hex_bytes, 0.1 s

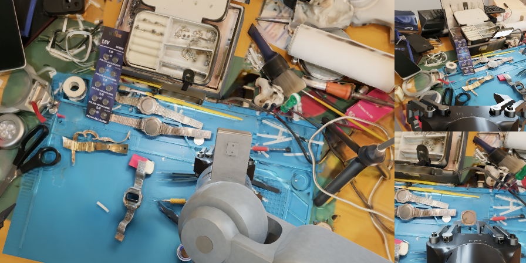R 48 723 131, 7 89 45, 99 0 -15, 28. L -322 646 63, 49 57 66, 81 0 -59, 103. Camera 770, 0 98 22, 100 0 0

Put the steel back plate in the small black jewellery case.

84F7EE71A7E58127FED5B800800800800800800000
